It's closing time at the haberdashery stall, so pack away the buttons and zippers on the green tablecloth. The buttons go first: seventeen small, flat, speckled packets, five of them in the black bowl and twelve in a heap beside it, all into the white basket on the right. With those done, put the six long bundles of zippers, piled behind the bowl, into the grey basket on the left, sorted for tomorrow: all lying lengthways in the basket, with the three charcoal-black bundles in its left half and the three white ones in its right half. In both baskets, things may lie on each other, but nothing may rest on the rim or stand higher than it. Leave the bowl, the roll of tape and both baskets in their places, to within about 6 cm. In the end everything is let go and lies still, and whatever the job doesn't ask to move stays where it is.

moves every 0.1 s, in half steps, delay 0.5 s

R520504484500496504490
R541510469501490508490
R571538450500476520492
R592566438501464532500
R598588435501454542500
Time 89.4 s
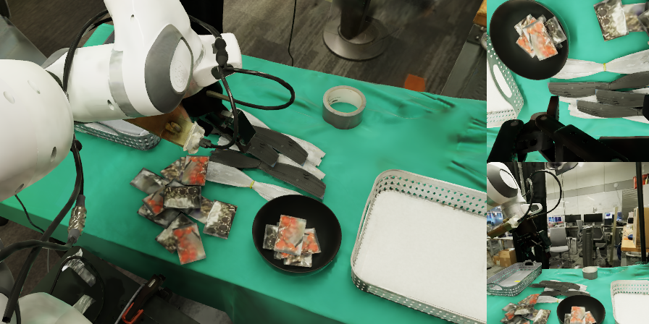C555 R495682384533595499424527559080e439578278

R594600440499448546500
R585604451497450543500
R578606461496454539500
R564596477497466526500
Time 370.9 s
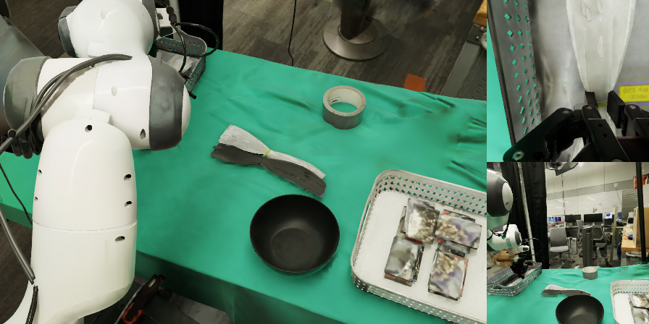C555 R446736461507600496409508542013e457620356

R500496502502494502523
R500496502502494502523e512496497
R498496502502494504515
R496496502502496504507
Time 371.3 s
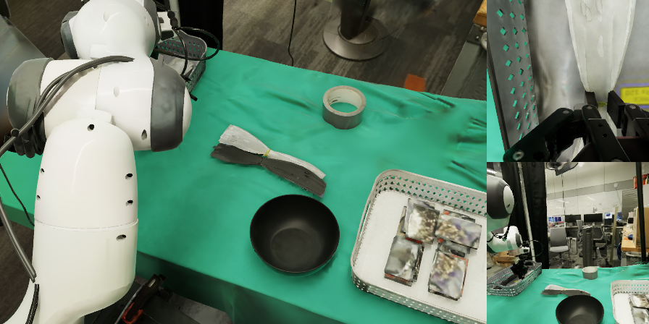C555 R446738462506600496409507542013e457622356

R494498501503496506500
R496498500502496504500
hold
hold
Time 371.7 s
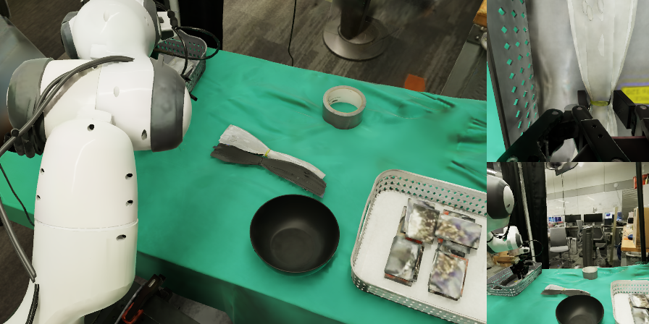C555 R447738462507600497409508541033e457622356

R498502496
R498502496
R500500496
hold
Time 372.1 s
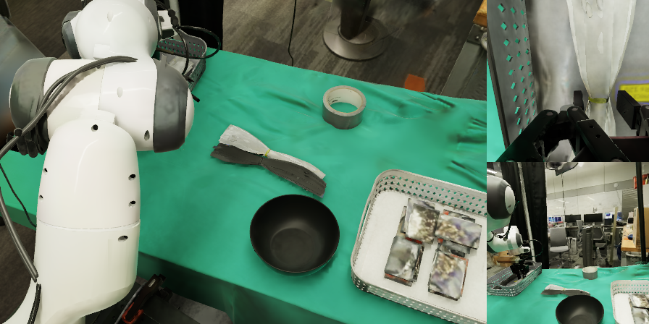C555 R446738462506600498409507540036e458622356

R502496498
R502496498
R502496498
R502496498
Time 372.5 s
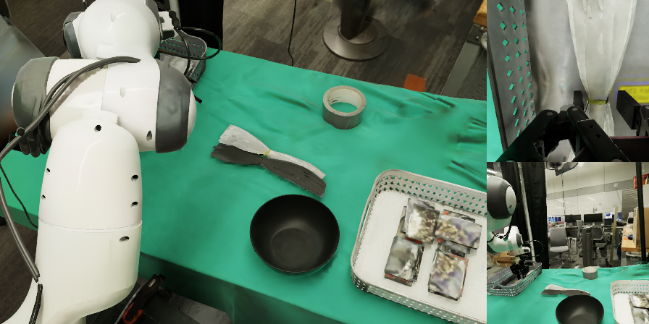C555 R446738462505600498408506539036e459622356

R502496498
R502496498
R502496498
R502496498
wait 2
R500468500500500500530
R498436500500500500530
R519398486500514500528
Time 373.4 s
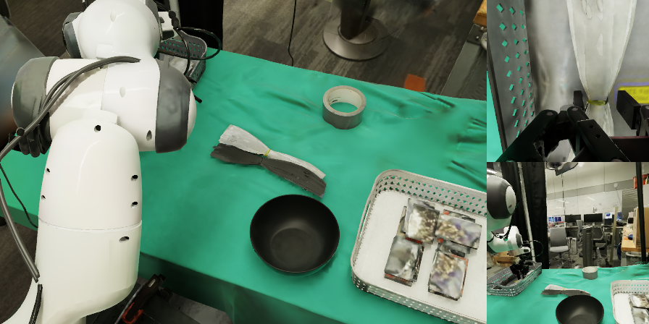C555 R446738462505600498408506539036e459621356

R537372468498530502520
R566380441498558504511
R584396423499580506500
R593428412501596506500
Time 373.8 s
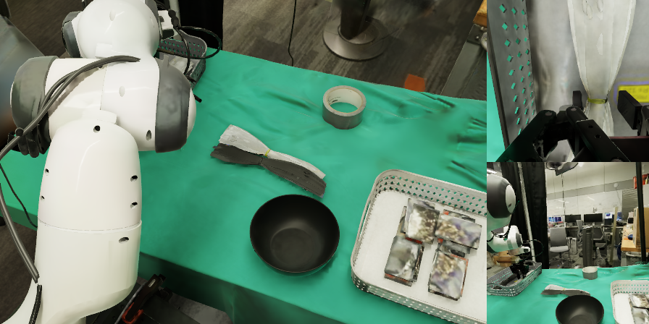C555 R446736462506600499408506539042e459620355

R595450407501602506500
R585466412502604504500
R578474421506606503500
R575478428506606503500
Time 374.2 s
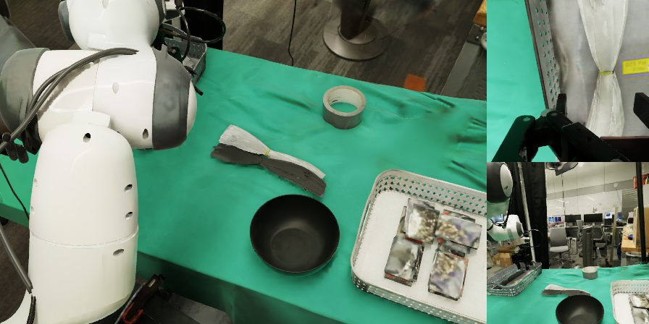C555 R453720461506600500415505553066e460611349

R573480432508606503500
R579482433508606501500
R582484435508606501500
R589486432508604501500
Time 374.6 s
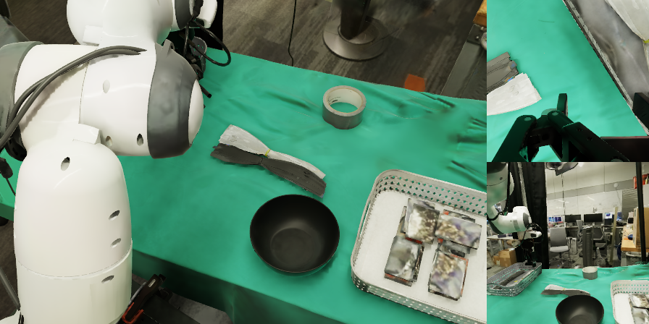C555 R468712450506600498445505583065e463601340

R595490429508602501500
R593494434506586501500
R590498436506570501500
R575506450506546503500
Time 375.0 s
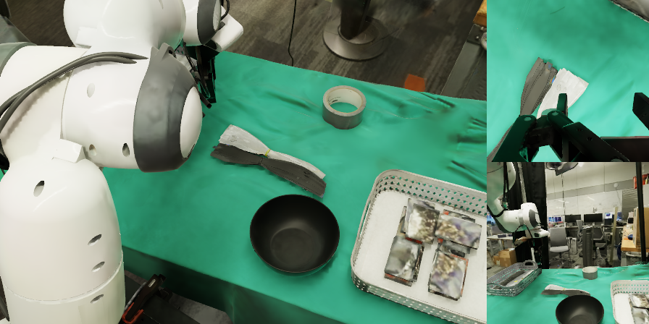C555 R485709438507600498500502600065e464593332

R562512461506526503500
R532510482504514504500
R508504499504508504500
R491498513505504506500
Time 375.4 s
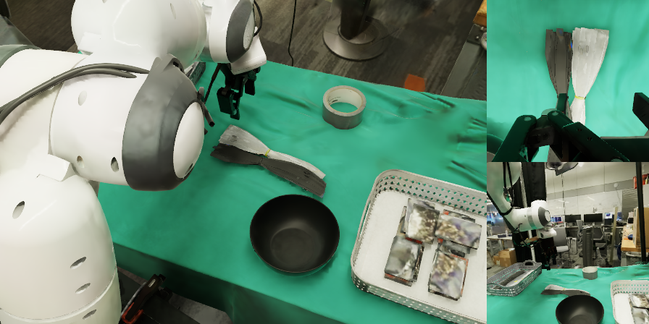C555 R502708426508600496545500589065e465590326

R486494518505504506500
R486492520504504504500
R488492519504504504500
R488494517
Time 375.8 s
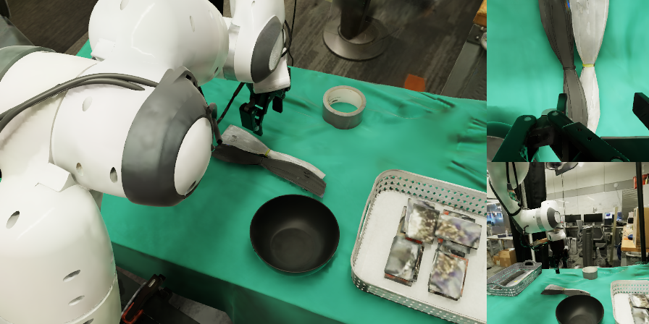C555 R513710418508600496557499582065e467589323

R492496515
R497498510
R501500508
R505500506
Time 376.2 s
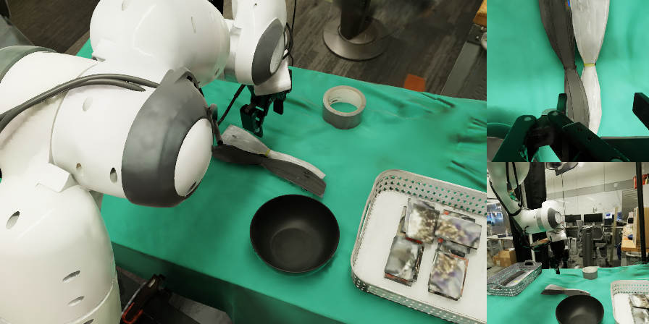C555 R513711418508600496558499582065e468588323

R504500504
R504502504
R504504502
R502504500
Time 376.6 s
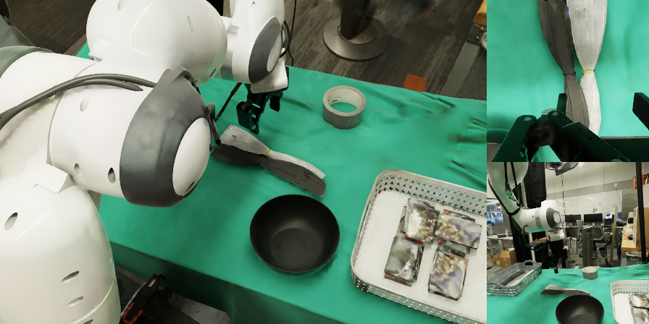C555 R511710419506600498558498581065e467588323

R502506500
R502504500
hold
hold
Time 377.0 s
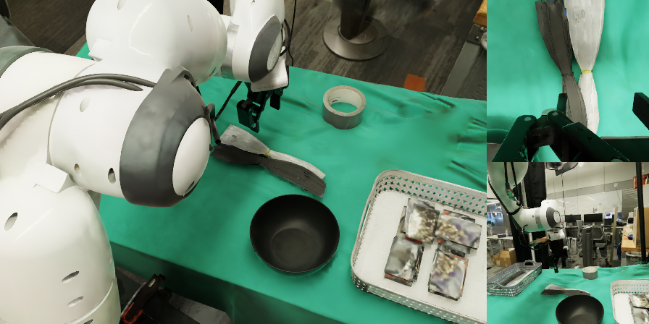C555 R512709420507600498559498581065e467588323

hold
hold
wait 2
R495520488500494498466
R490538481502488496466
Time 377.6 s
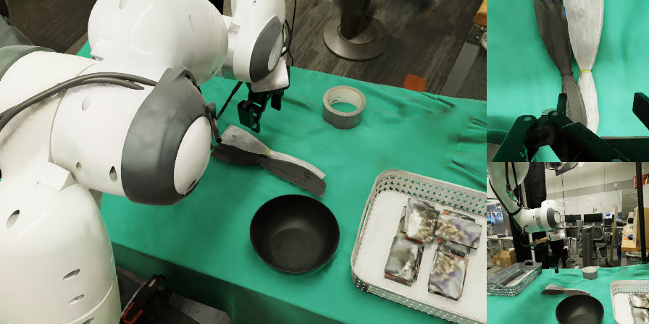C555 R512710420507600498559498581065e467589323

R482560466503482492469
R479574456507474489477
R481582450507472487486
R483584450507472487494
R492572463505478491500
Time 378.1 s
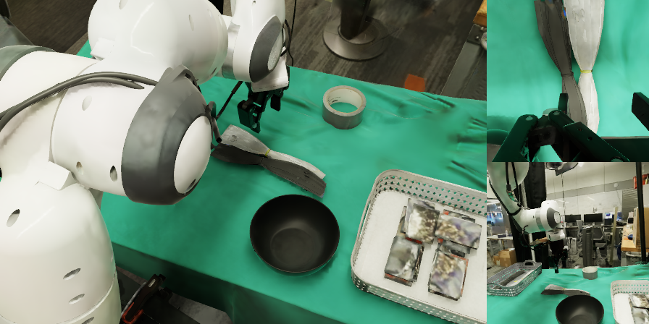C555 R512711420506600497559498581059e467589324

R497560476505484493500
R505548487504488496500
R508542495504490496500
R508536497504490498500
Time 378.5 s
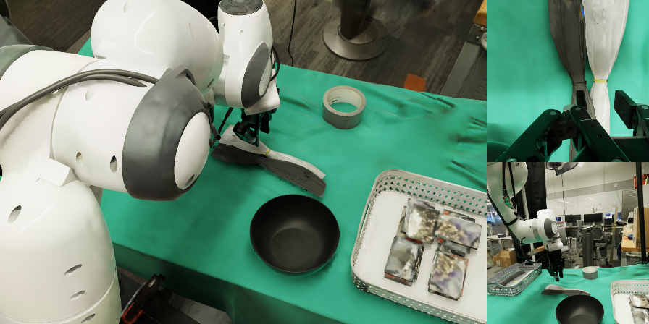C555 R509721416510599499552495585032e467589325

R506530497504492498500
R506524497504492498500
R504518500504492498500
R504512500504492498500
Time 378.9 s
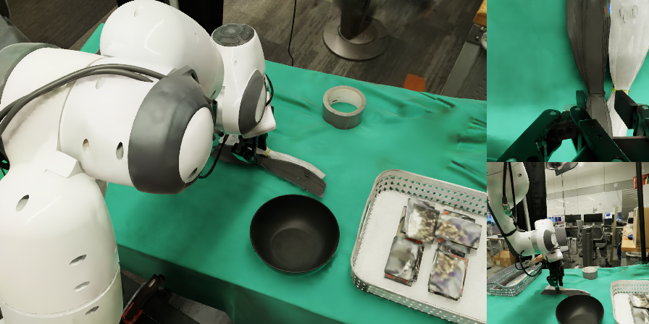C555 R508731412512599501548494587032e468591328

R504510500504492498500
R504506502504492498500
R504504502504492498500
R504502502504492498500
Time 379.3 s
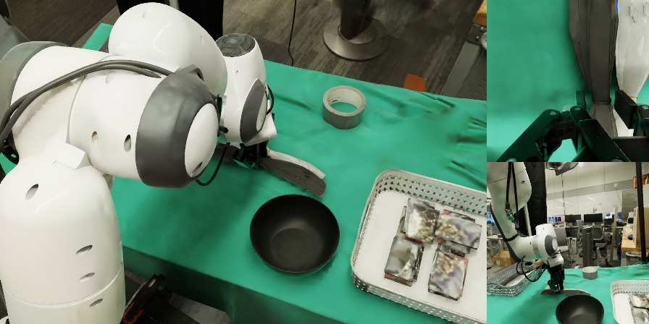C555 R508735412512599501548494587032e468593330

R504502502504492498500
R504500500504492498472
R504500498502492498472
R501500494500494498474
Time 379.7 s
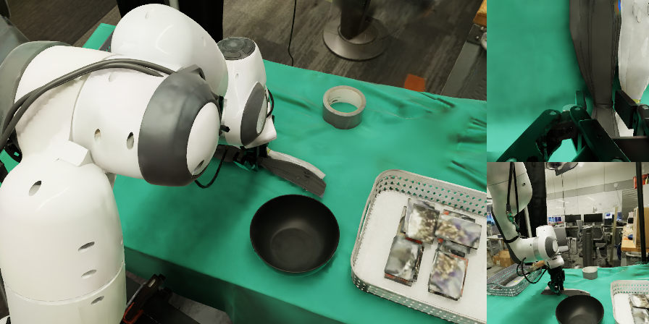C555 R508737412512599501548493587032e469594331

R501500494500498500483
R499500494500500500490
R499498494500500500490
R499498494500500500490
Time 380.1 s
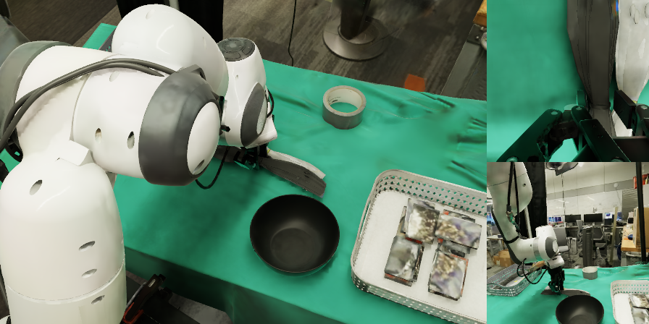C555 R509737413513599502546492588026e469594331

R498498496
R498498496
R498496496
R498496496
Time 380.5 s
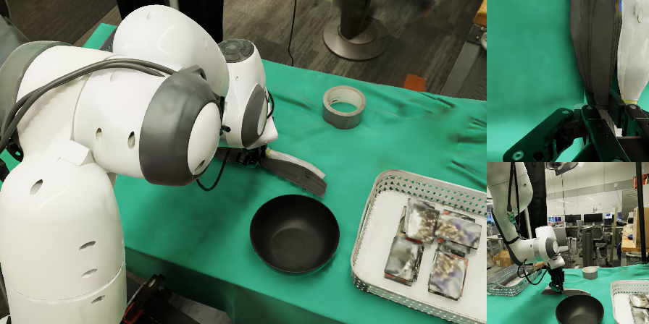C555 R509737413513599503545492589014e469594331

R498496496
R498498498
hold
hold
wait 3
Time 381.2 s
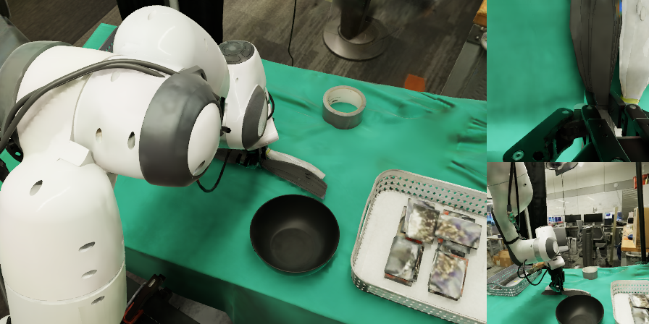C555 R509737412514599503545492589014e469594331

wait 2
R494474501
R492450499
R478414504500498500490
R465388508498494500490
R432374525496478502490
R404372542496460504490
R376392564494442505490
R360412581493430507490
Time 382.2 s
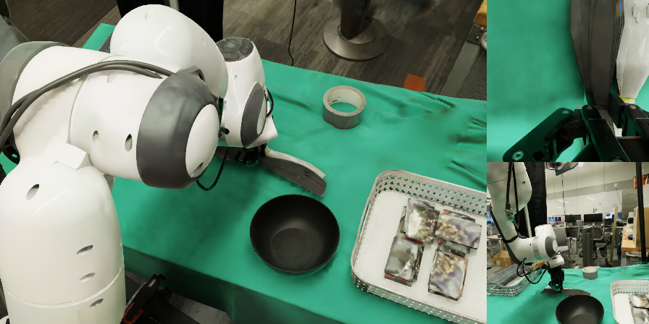C555 R509734413514599503544491589014e468592329

R349440595491420509490
R346458605489414509490
R349478611489408509490
R350494617487406509490
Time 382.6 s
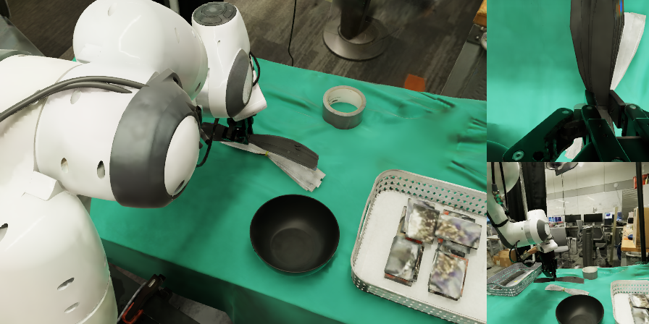C555 R499717417513599504533492594014e464586321

R348514623487404509490
R347526627485404508490
R347540633485406508490
R348548637486410503490
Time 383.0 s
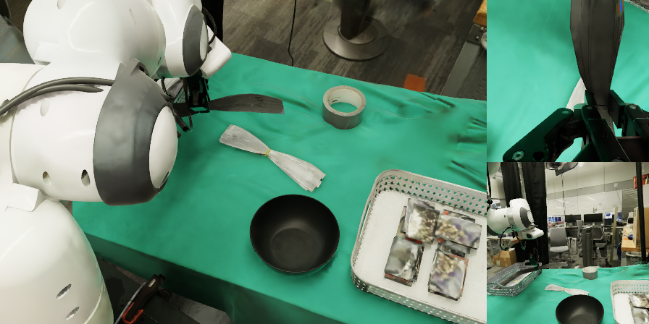C555 R477705428510599506492495600014e459585319

R354564638488416501490
R358578638488424499490
R375596628490440499490
R388608619492452501490
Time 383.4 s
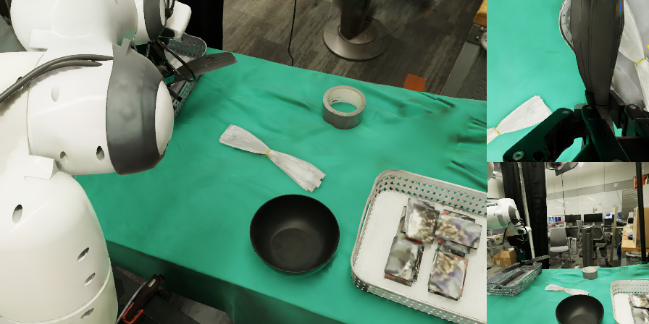C555 R455703441506600505446500584014e457591328

R418620595494470501490
R440624577496484500490
R466616554496492500490
R482604538
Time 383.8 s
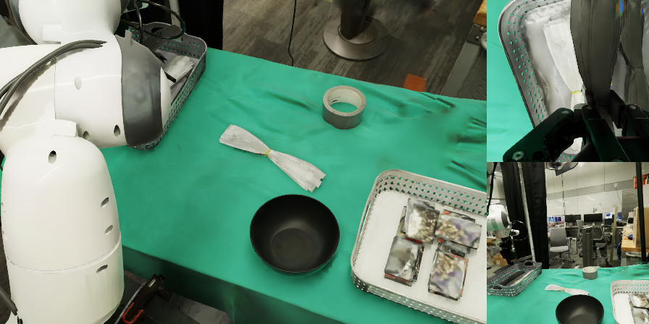C555 R436707455505600502418503557014e454601342

R493584525
R496568517
R493546513
R493532511
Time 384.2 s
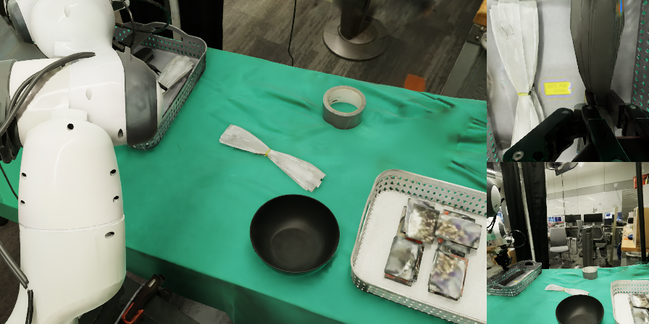C555 R421723468504600501409504541014e449621356

R493524511
R493522509
R493522509502498498522
R495520507502498498522
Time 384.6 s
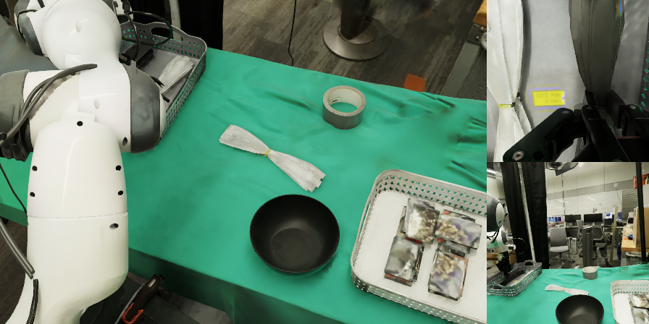C555 R421733469504600499409504541014e448629359

R495520507502498498522
R495522507502498498514
R495522507502498498507
R494522505
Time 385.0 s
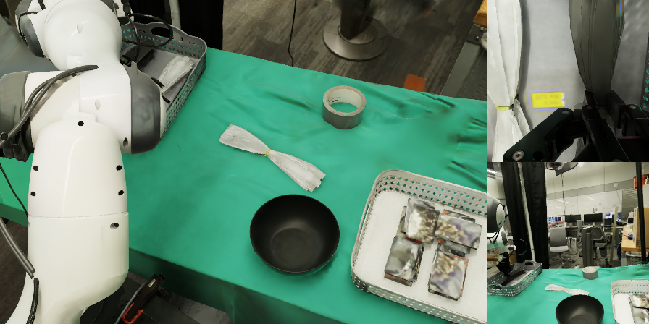C555 R421734469504600499409504541014e448630360

R494522505
R494518505
R496512504
R498504504
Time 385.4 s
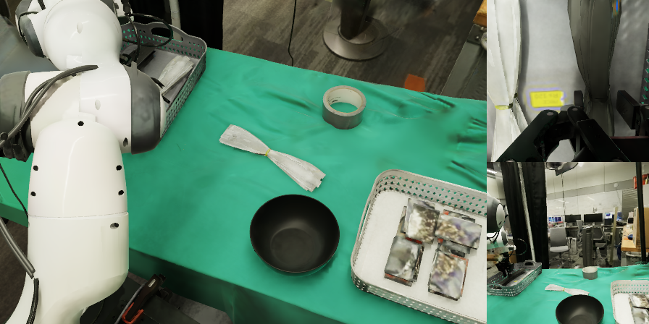C555 R420734470504600499409503541036e448630360

R500498504
R500496504
hold
hold
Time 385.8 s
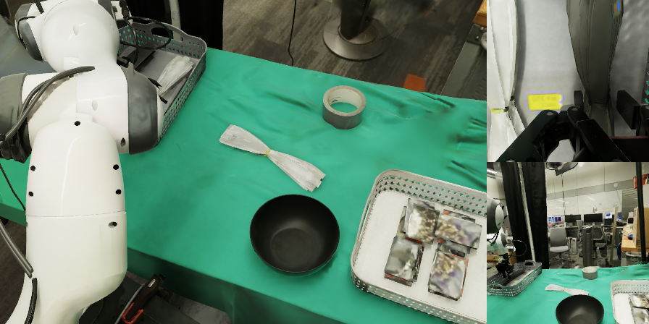C555 R420737470505600500408504540036e447631360

hold
R498502496
R498500496
R498500496
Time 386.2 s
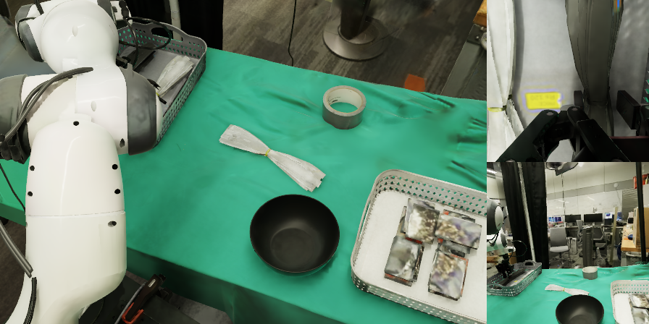C555 R420737471505600501408504540036e446632360

R498498496
R498498496
R498498496
R498498496
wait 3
R500466498498500500530
R498434498498500500530
R530408481500506500527
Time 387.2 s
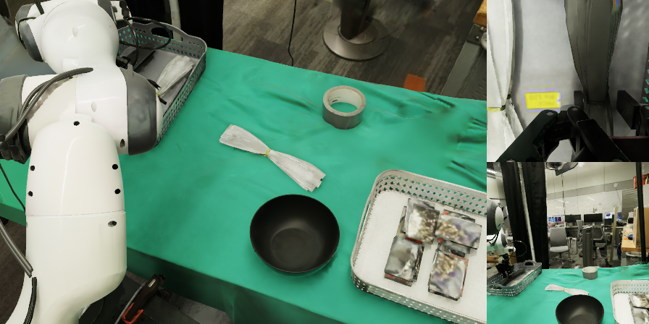C555 R420737471505600501408504540036e446632360

R562394461500514500520
R605404432500538500511
R639420405500562500500
R653440389500582498500
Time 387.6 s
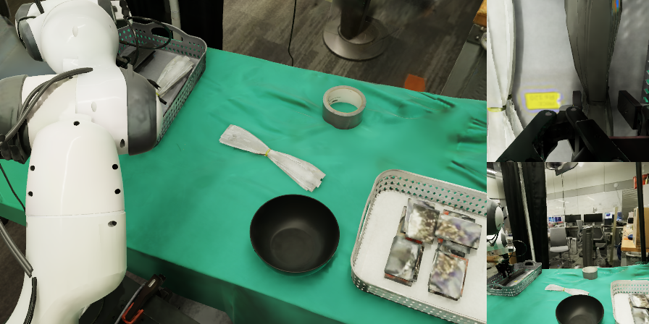C555 R420736471505600500408504540042e447631360

R655454385502592498500
R643464386504598498500
R631470389506602495500
R623474392508602495500
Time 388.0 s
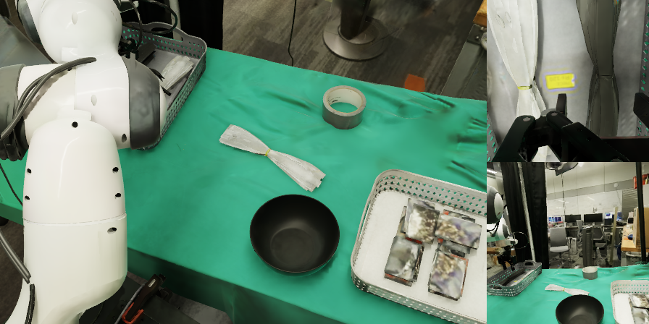C555 R425724471504600501411503545067e449624357

R618476397508602495500
R618476399508602495500
R620478401508604495500
R626478400508604495500
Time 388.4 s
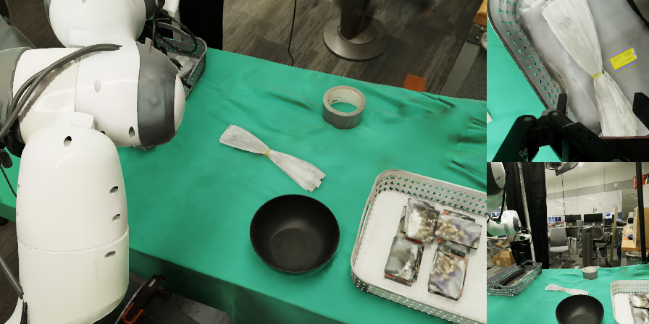C555 R450715458503600498441504581065e457608347

R632480399508602495500
R632484399508594495500
R630486402508586497500
R617490411506564497500
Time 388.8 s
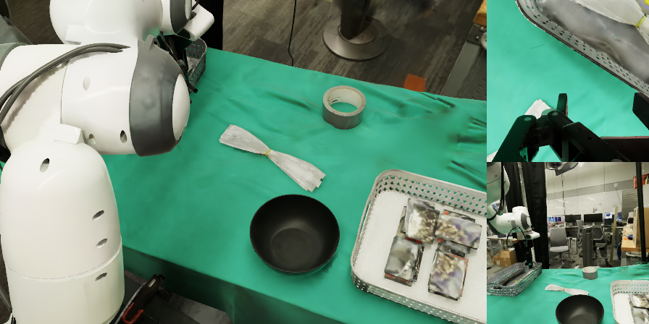C555 R467712448504600497482504598065e460599339

R606494418506546497500
R585502431506528497500
R570510440506516499500
R540508458506510499500
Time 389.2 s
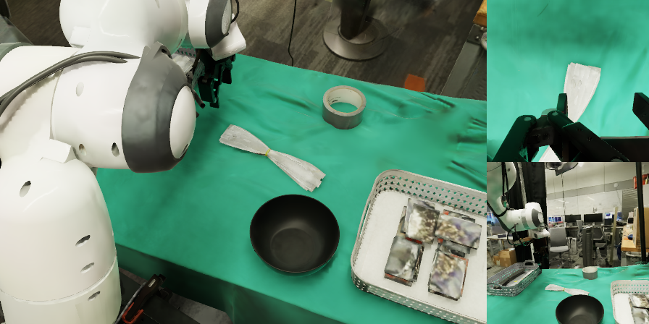C555 R491709435506600496536502593065e463593332

R517506472506504499500
R500500484
R493498489
R493496489
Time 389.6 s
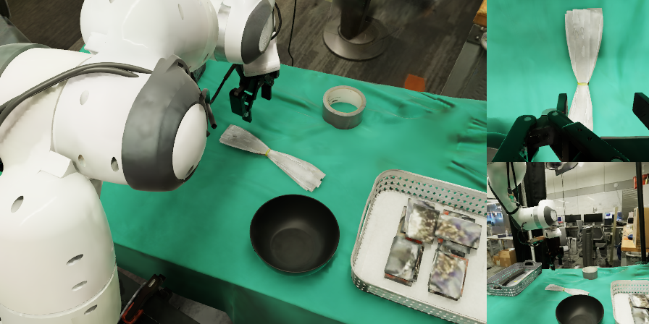C555 R509709425506600495556501583065e466591327

R493496489
R493496489
R495498492
R496498496
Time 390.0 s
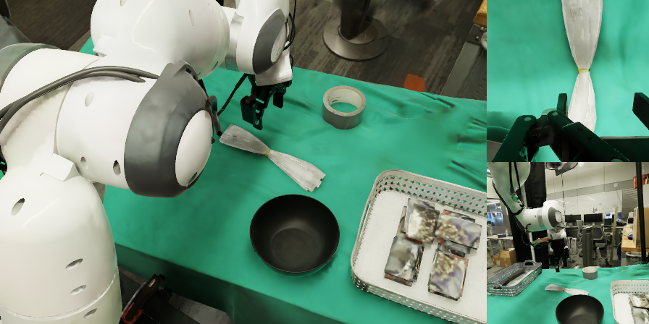C555 R513710422506600495558501581065e467590326

hold
hold
hold
R502502504
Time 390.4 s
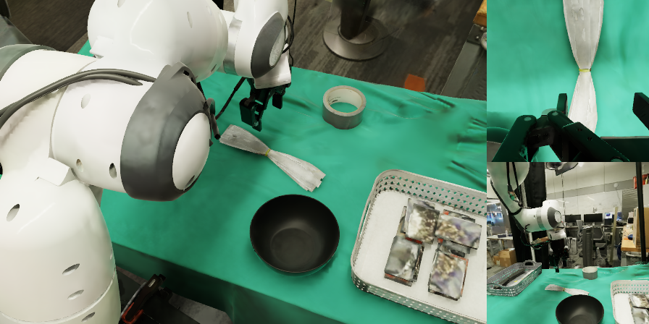C555 R513710421506600497558499581065e467589325

R504502502
R504502502
R504502502
R504502502
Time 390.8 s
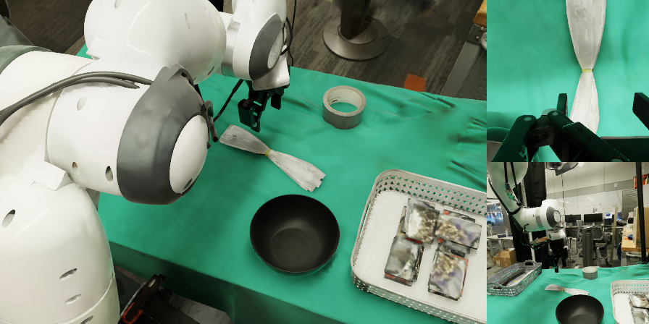C555 R512709420506600497558499581065e467589324

R504502502
R502502504
R502502504
R502502504
R502502504
R500502504
R500502504
R500502504
R502500504
R502500504
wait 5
R502524498500500500481
R504546498500500500481
R504572498500500500483
